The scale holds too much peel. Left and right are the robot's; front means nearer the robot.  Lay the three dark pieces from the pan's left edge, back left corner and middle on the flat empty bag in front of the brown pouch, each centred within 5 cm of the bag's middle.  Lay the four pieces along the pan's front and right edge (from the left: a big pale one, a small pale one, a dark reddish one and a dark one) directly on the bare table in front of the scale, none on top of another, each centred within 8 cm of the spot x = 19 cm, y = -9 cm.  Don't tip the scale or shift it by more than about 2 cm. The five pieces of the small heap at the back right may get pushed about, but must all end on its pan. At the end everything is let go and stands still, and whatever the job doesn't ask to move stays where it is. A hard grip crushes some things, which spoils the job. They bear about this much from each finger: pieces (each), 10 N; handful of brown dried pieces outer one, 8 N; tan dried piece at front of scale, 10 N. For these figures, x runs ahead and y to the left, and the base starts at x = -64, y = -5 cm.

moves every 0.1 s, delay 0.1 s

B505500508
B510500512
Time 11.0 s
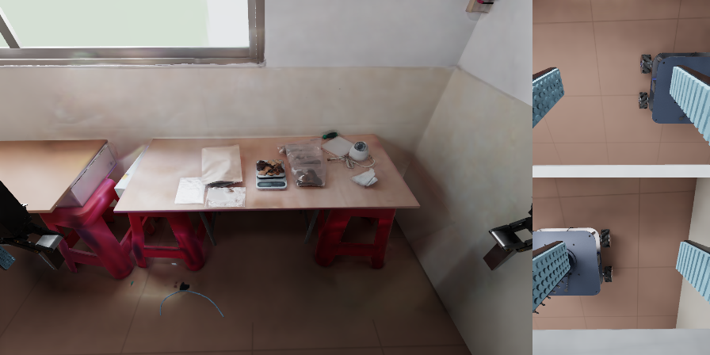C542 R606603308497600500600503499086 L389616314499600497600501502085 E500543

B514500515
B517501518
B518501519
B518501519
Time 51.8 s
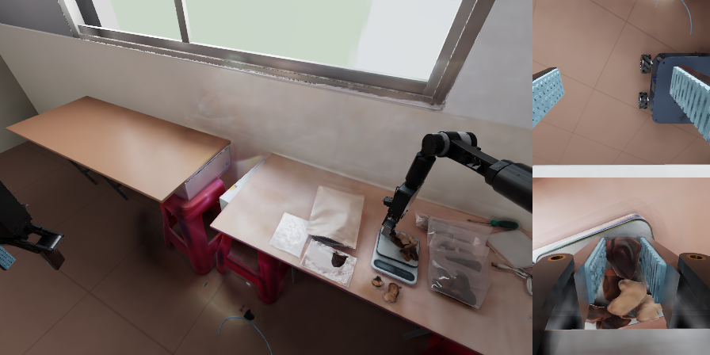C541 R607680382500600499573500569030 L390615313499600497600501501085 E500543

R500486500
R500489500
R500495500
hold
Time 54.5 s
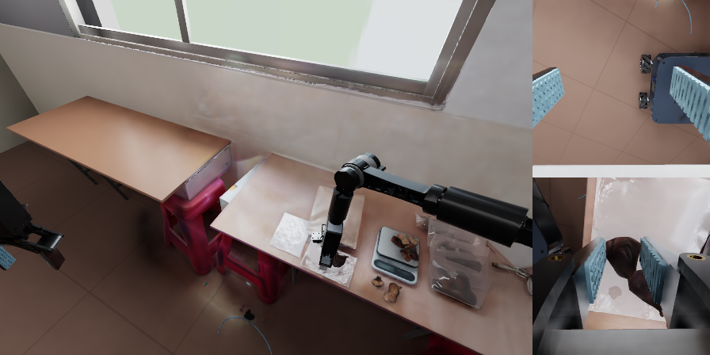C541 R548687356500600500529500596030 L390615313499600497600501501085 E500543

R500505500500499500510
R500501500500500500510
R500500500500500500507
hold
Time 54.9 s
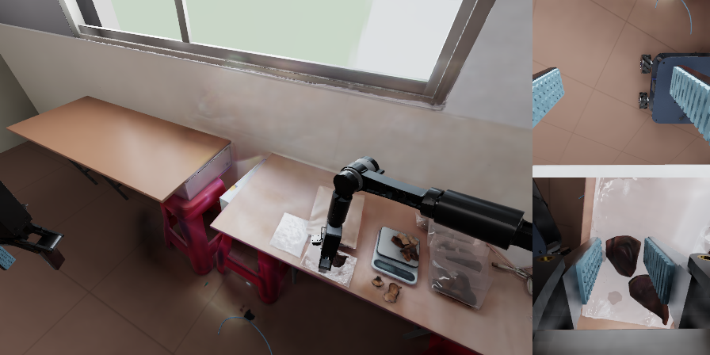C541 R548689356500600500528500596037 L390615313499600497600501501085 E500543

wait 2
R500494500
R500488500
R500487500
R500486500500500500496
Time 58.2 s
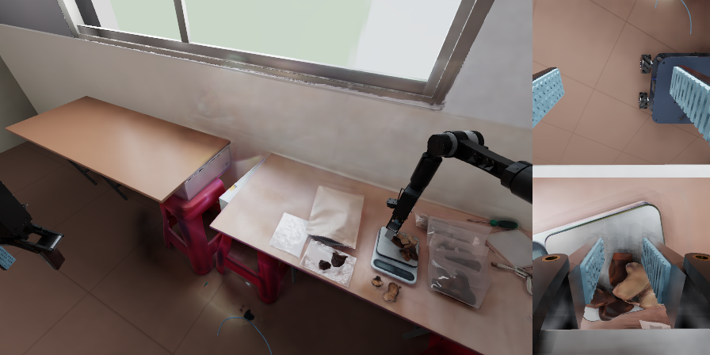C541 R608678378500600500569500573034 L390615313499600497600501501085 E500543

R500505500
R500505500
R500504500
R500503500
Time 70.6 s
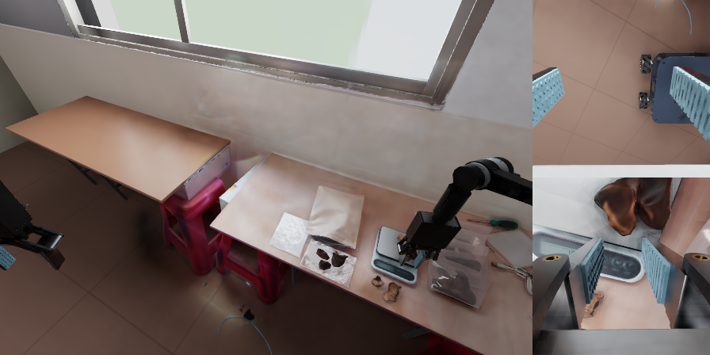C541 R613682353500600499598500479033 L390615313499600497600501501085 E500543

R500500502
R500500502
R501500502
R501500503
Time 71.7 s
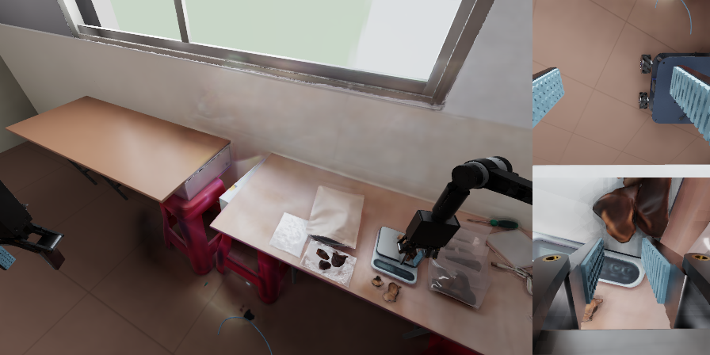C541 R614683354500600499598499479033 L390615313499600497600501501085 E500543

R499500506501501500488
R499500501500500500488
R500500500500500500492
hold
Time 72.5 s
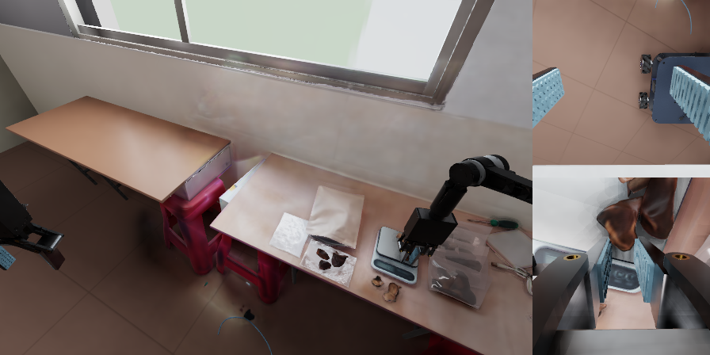C541 R613683356500600500598500479020 L390615313499600497600501501085 E500543

R497492498
R499488500
R500486501
R500486500
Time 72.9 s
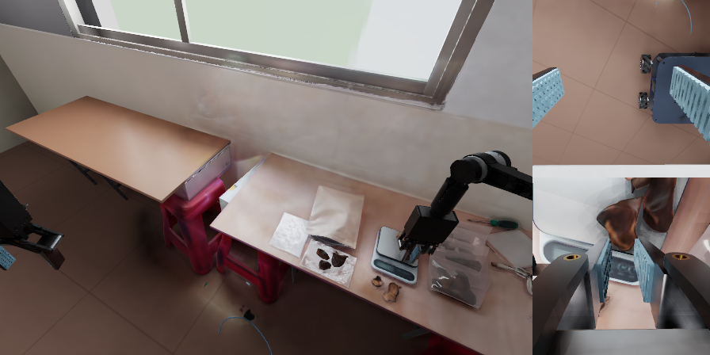C541 R612679355500600500598500479020 L390615313499600497600501501085 E500543

R500486500
R501486500
R501492501
R500498501
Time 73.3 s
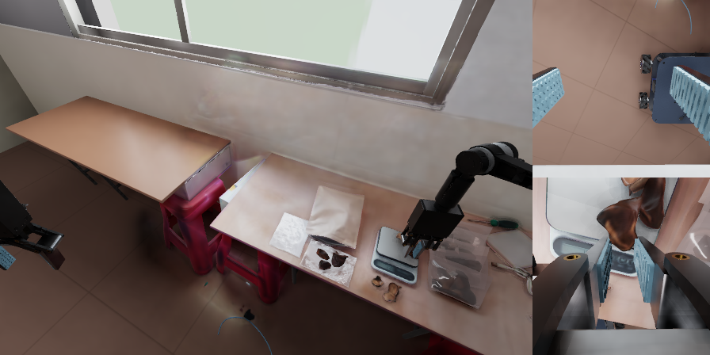C541 R612673355500600500598500479020 L390615313499600497600501501085 E500543

hold
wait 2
R490504494500496500500
R465512478499488499500
R440518461499479499500
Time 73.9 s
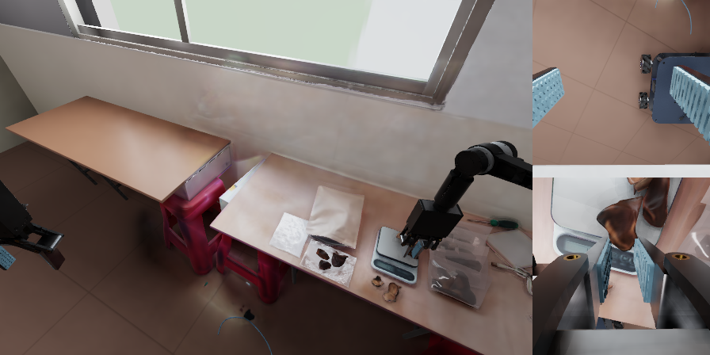C541 R609674353501600500599499483020 L390615313499600497600501501085 E500543

R428519449500474500500
R434514448500477501500
R457508464500485501500
R483503485500494501500
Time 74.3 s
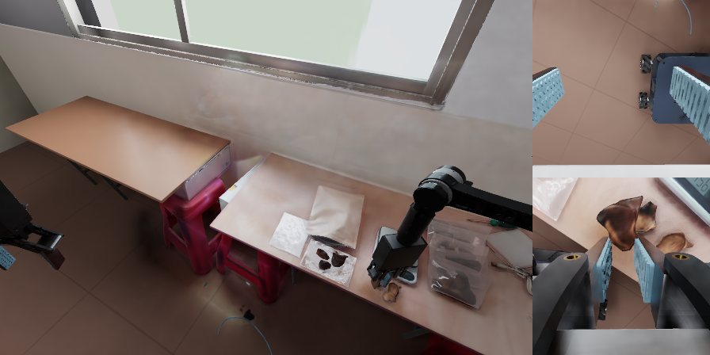C541 R579680338500600500598500518020 L389615315499600497600501502085 E500543

R497500497
R500500500
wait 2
R500506500
R500512500
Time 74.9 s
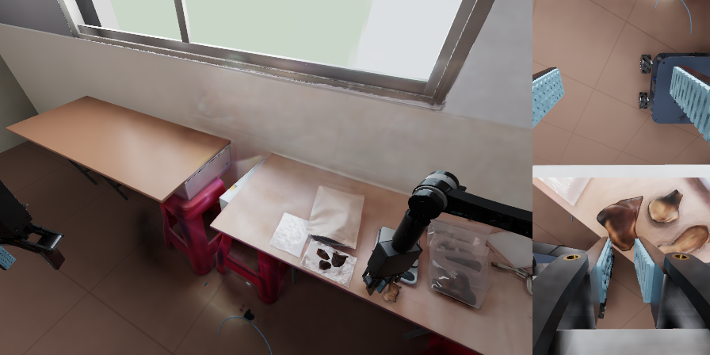C541 R579681332500600500598500519020 L390615313499600497600501501085 E500543

R500514500
R500514500
R500513500
R500511499
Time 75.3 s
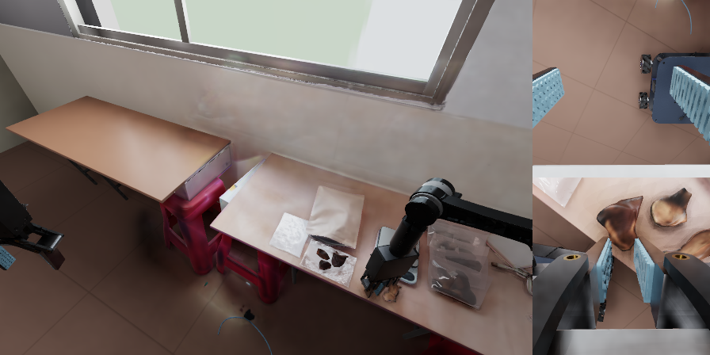C541 R579687332500600500598500519020 L390615313499600497600501501085 E500543

R500509499
R500505500500499500511
R500501500500499500511
R500500500500500500508
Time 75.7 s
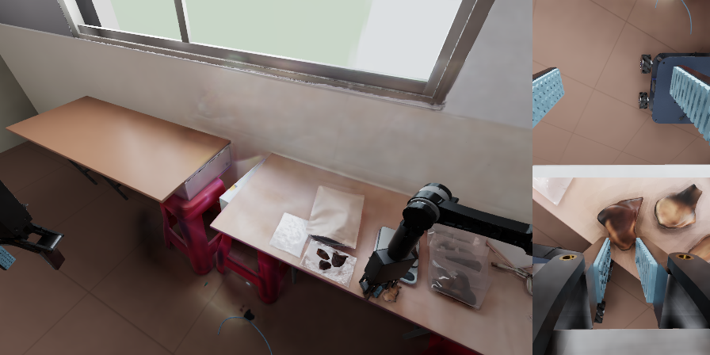C541 R579689332500600500598500520025 L390615313499600497600501501085 E500543

hold
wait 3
R500494500
R500488500
R500486500
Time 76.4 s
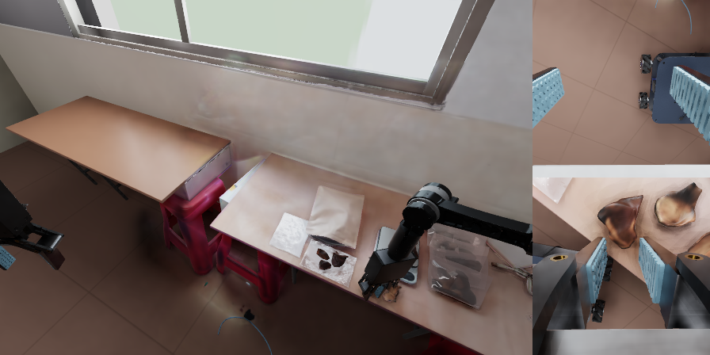C541 R579688331500600499598500520029 L390615313499600497600501501085 E500543

R500486501500500500510
R500487501500500500510
R500487500500500500508
R500492500
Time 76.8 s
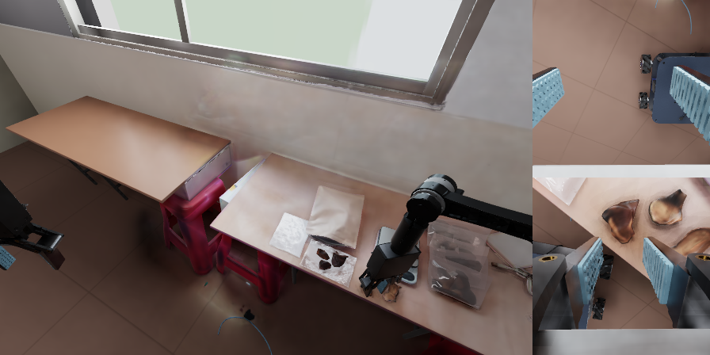C541 R579683332500600499598500521036 L390615313499600497600501501085 E500543

R500498500
hold
hold
R509499508500503499500
R533498526500510498500
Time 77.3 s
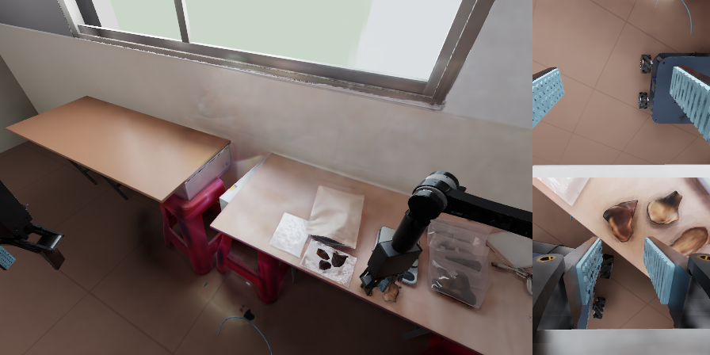C541 R579681332500600499598500520037 L390615313499600497600501501085 E500543

R560494544500517498500
R576488552500522500500
R580483550500523501500
R569482539501519501500
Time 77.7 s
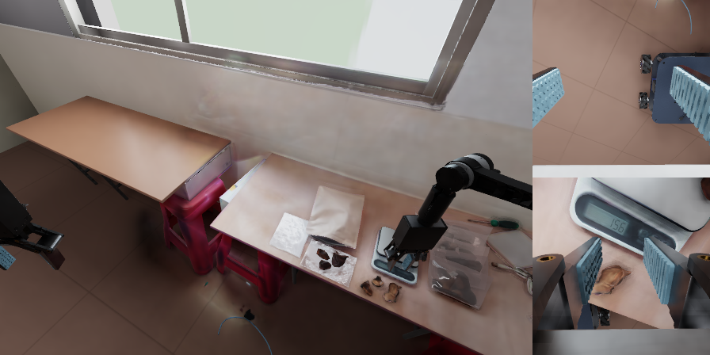C541 R606678350501600499600499494037 L390615313499600497600501501085 E500543

R544487523501512501500
R517495508500505501500
R502499501
hold
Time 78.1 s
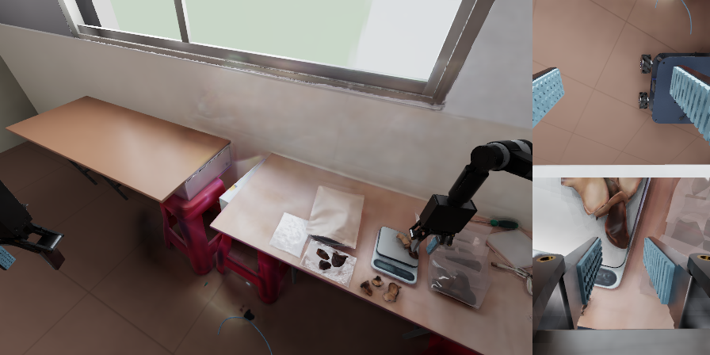C541 R620672364500600500598500479037 L389615315499600497600501502085 E500543

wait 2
R500506502
R499511503
R498513504500499500500
R499513504
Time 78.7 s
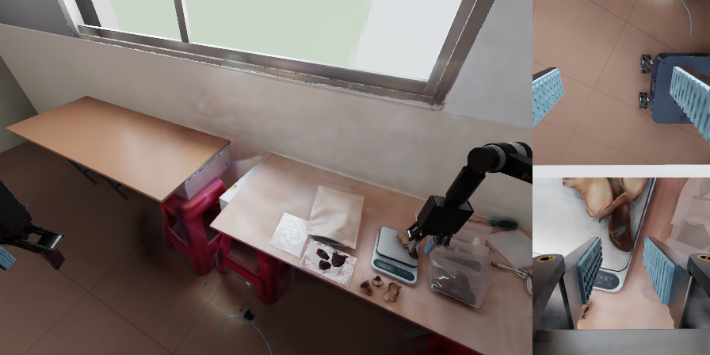C541 R619675364500600500598500479037 L389615315499600497600501502085 E500543

R499513502
R499513500
R500513499
R500509500
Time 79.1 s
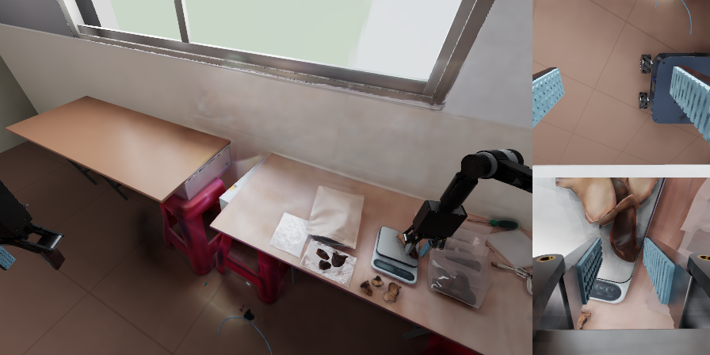C541 R619680365499600500598500480037 L389615315499600497600501502085 E500543

R500503500500500500488
R500500500500500500488
R500500500500500500491
hold
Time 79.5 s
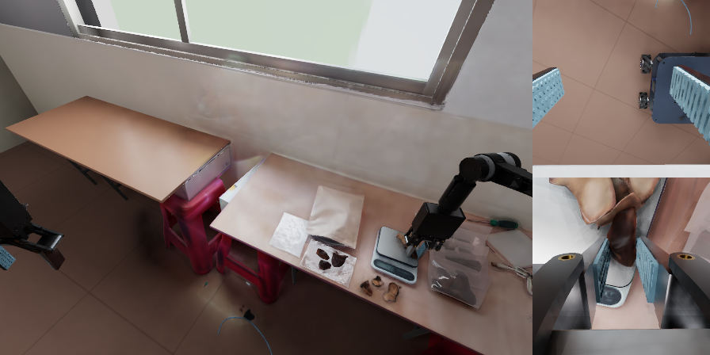C541 R619682365499600500598500480023 L389615315499600497600501502085 E500543

hold
hold
R498499497
R496498494
R497499496
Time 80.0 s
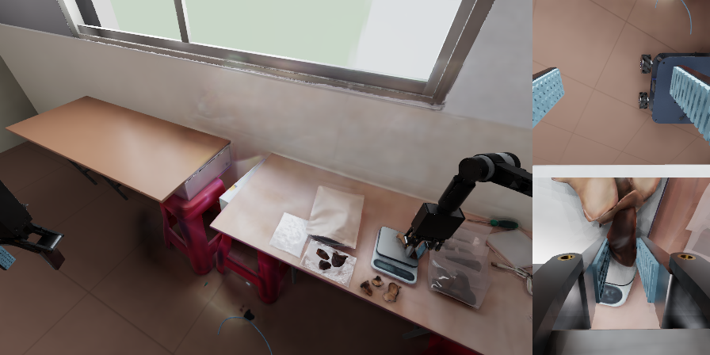C541 R618682364500600500598500480024 L389615315499600497600501502085 E500543

R500494499
R501488500
R500486500
R500486500
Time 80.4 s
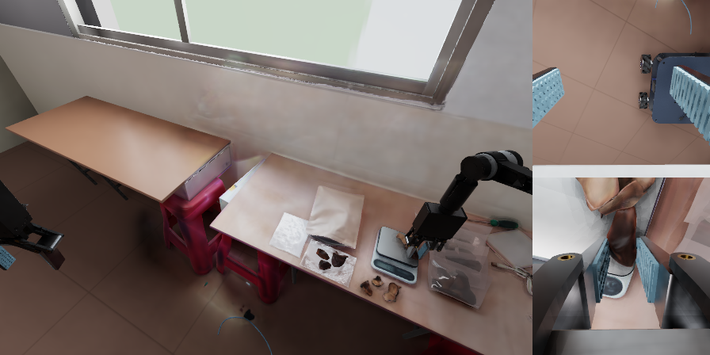C541 R618679363500600499598500480024 L389615315499600497600501502085 E500543

R501486500
R500486500
R500492500
R500498501
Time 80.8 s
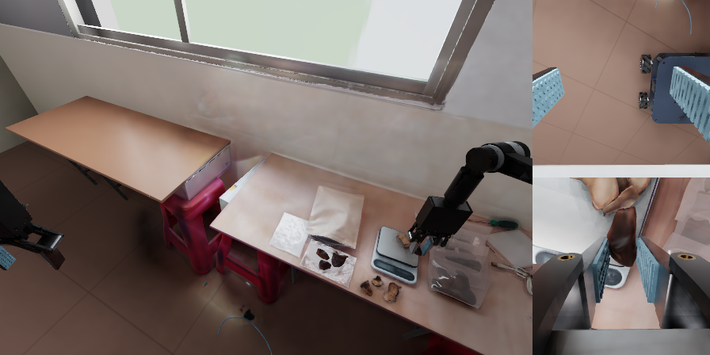C541 R618673363500600499598500480024 L389615315499600497600501502085 E500543

hold
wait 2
R499501496500499499500
R496505486500497499500
R491510473500495499500
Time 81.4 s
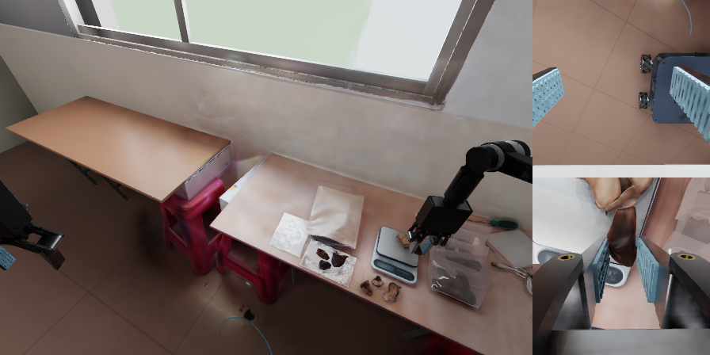C541 R617673362500600500598500482024 L389615315499600497600501502085 E500543

R487513462500493499500
R484513454500491500500
R481512450499491500500
R479509449500492500500
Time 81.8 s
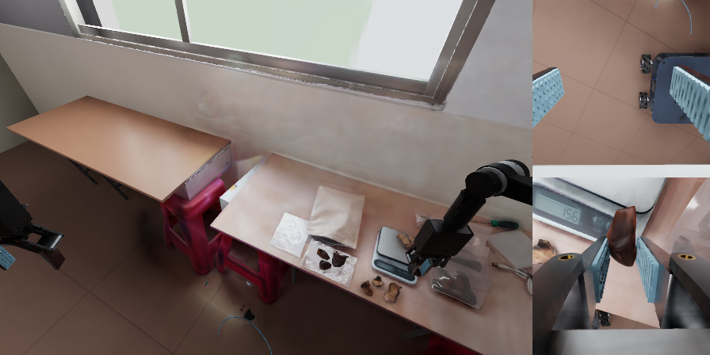C541 R612678341501600500600499492024 L390615313499600497600501501085 E500543

R479505453500492501500
R483503463500494501500
R491501478500497500500
R497500492
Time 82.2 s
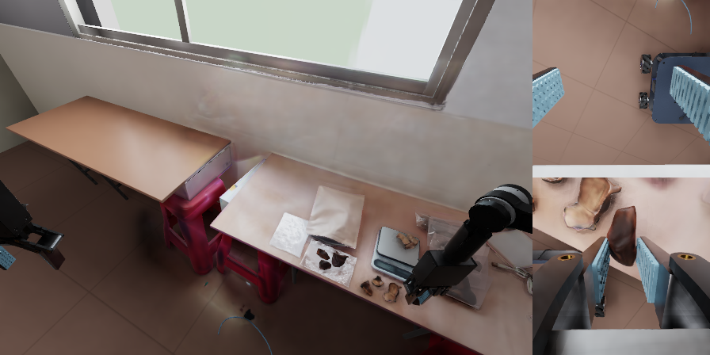C541 R602680327500600500600500503024 L389615315499600497600501502085 E500543

hold
hold
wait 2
R500506500
R500513500
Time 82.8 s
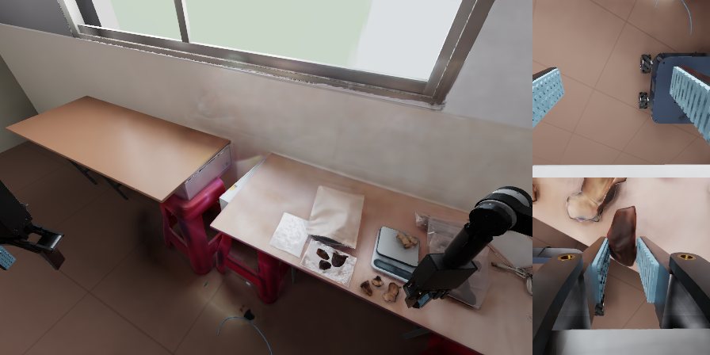C541 R602680326500600500600500504024 L389615315499600497600501502085 E500543

R500514499
R499513499
R499512500
R500511500500501500500
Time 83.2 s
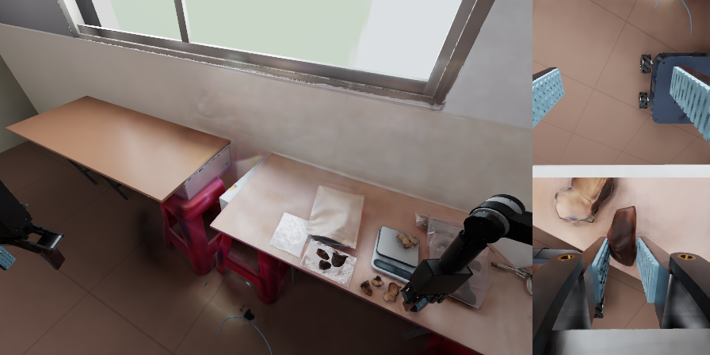C541 R602686326500600500600500504024 L389615315499600497600501502085 E500543

R500510500
R500505500500500500510
R500501499500500500510
R500500500500500500508
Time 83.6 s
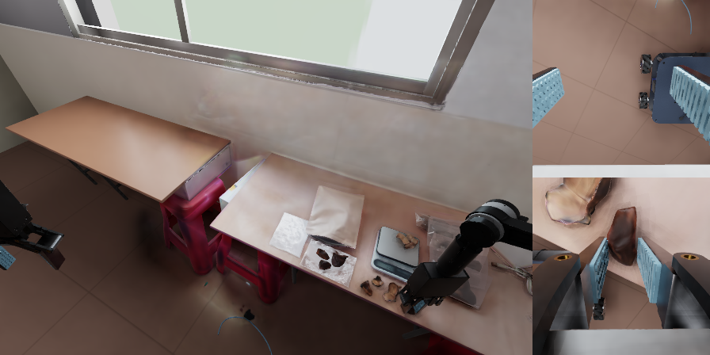C541 R602689326500600500600500503026 L389615315499600497600501502085 E500543

hold
hold
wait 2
R500495500
R500489500
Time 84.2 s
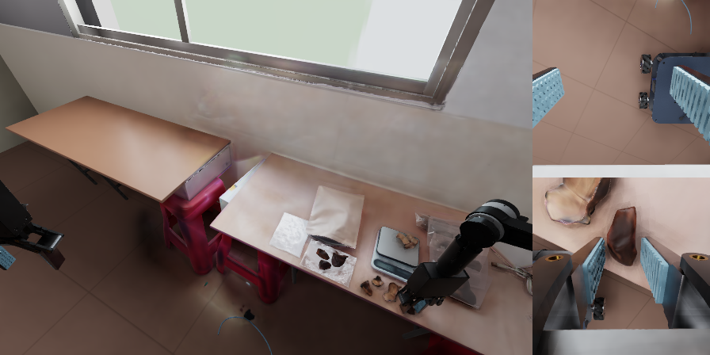C541 R602689326500600499600500503032 L389615315499600497600501502085 E500543

R500486500
R500486500
R500486500
R500486501
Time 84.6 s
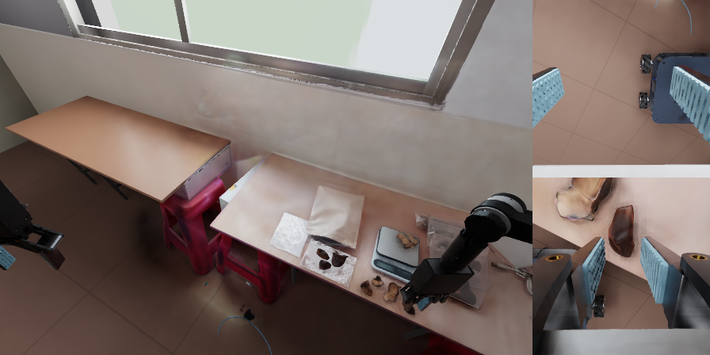C541 R602683326501600499600499503032 L389615315499600497600501502085 E500543

R500492501
R500498500
hold
hold
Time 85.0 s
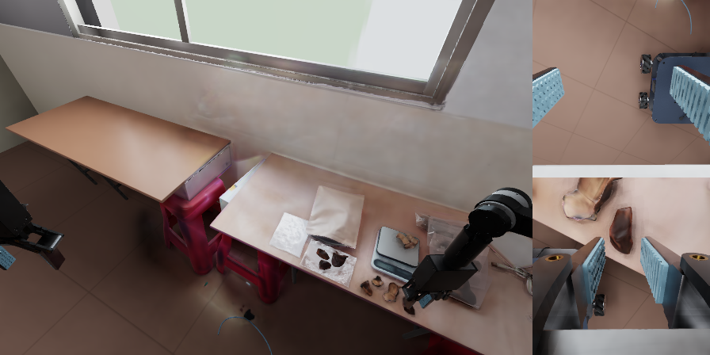C541 R602680326501600500600499503032 L389615315499600497600501502085 E500543

hold
R505496498
R518484491
R531472483
R535465477
R531465474
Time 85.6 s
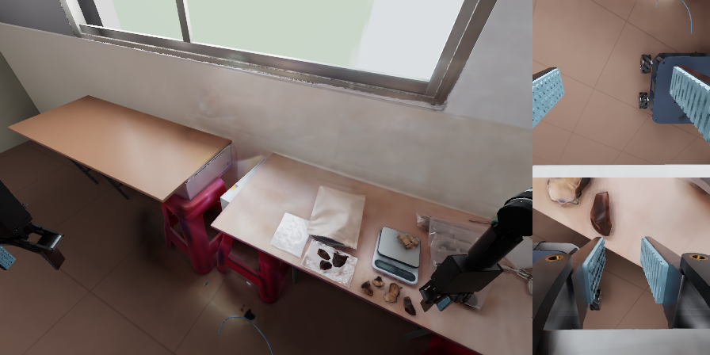C541 R612673316500600499600500503032 L390615313499600497600501501085 E500543

R522471476
R512482485
R505493495
R501499499
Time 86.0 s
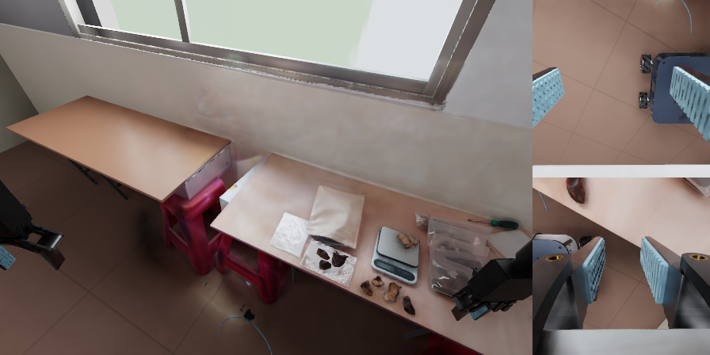C541 R619662312501600499600499503032 L389615315499600497600501502085 E500543

hold
hold
hold
hold
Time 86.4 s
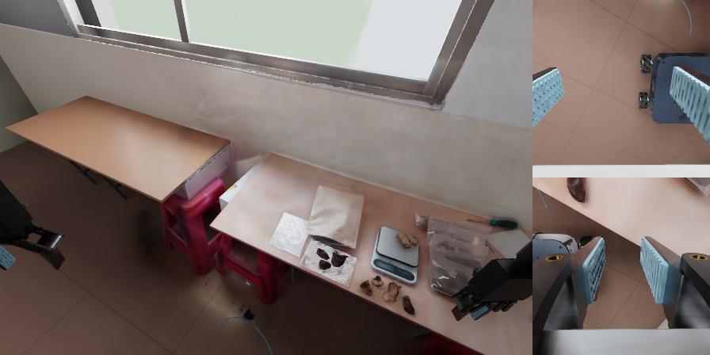C541 R619662312501600499600499503032 L389615315499600497600501502085 E500543

hold
hold
hold
hold
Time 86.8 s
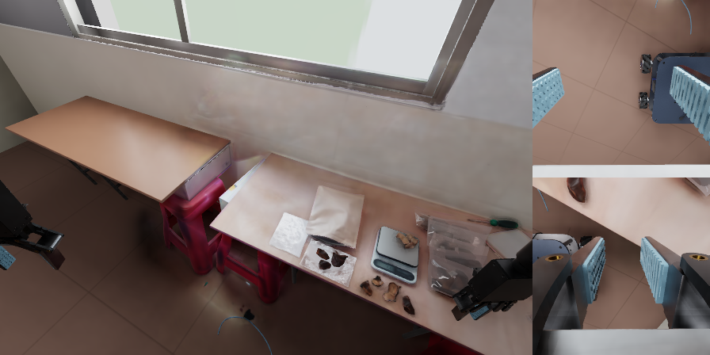C541 R619662312501600499600499503032 L389615315499600497600501502085 E500543

hold
hold
hold
hold
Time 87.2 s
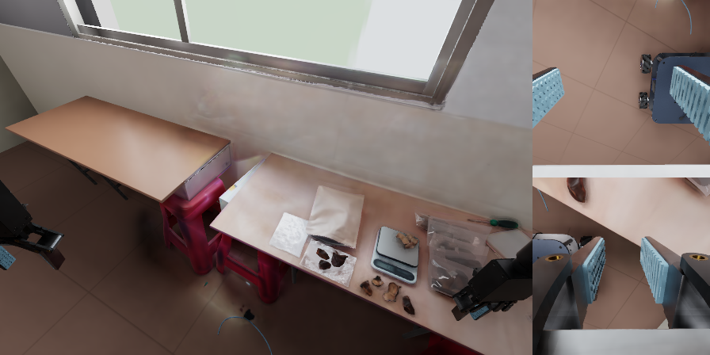C541 R618662312501600499600499503032 L389615315499600497600501502085 E500543

done
